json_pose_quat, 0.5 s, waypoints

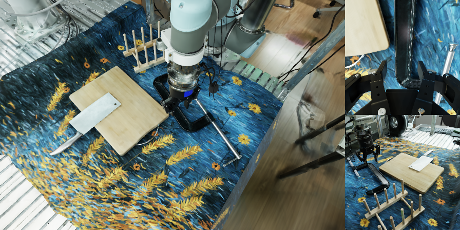R 426 112 60, 0 1 -100, -94 35 0, 57. Camera 737 296 655, -41 -28 -87, -61 79 3
{"arm": {"position": [0.426, 0.112, 0.060], "rotation": [0.003, -0.571, 0.821, 0.002], "gripper": 0.057}}

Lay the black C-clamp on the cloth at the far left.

{"arm": {"position": [0.423, 0.112, 0.016], "rotation": [0.002, -0.571, 0.821, -0.001], "gripper": 0.056}}
